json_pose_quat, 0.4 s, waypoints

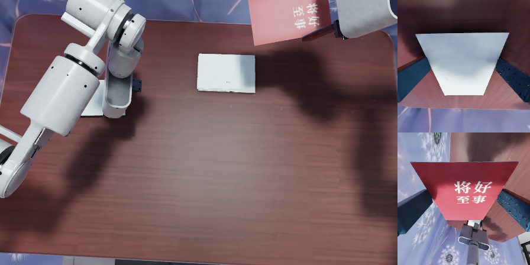R 584 -208 252, 18 34 -92, -96 -14 -24, 90. L 500 201 25, 0 35 -94, -100 1 0, 90. Camera 232 -14 785, 23 0 -97, 0 -100 0
{"right": {"position": [0.584, -0.208, 0.252], "rotation": [0.191, -0.753, 0.628, 0.039], "gripper": 0.090}, "left": {"position": [0.500, 0.201, 0.025], "rotation": [0.127, -0.691, 0.700, 0.127], "gripper": 0.090}}

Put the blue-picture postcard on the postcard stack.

{"right": {"gripper": 0.085}, "left": {"position": [0.512, 0.154, 0.045], "rotation": [0.148, -0.443, 0.878, 0.108], "gripper": 0.085}}
